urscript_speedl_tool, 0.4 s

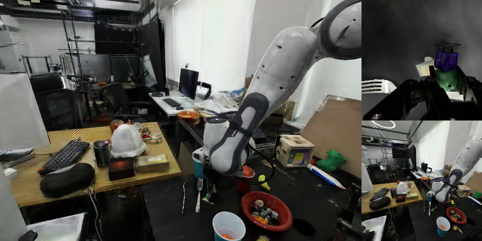R 130 558 577, 1 100 0, -1 0 -100, 30. Camera 592, 0 35 94, 100 -1 0

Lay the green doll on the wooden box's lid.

speedl(in_tool([0.205, -0.099, -0.193, 0.01, 0.00, 0.61]), a=5)
rq_move(213)
